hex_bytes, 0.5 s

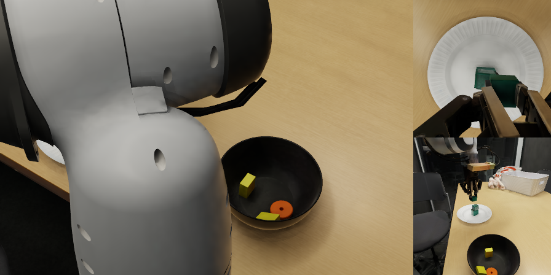R -192 720 729, 8 100 -1, -2 -1 -100, 32. Camera 856, 0 77 64, 100 0 0

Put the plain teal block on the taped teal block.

7C77F48D57F37FA824FFD
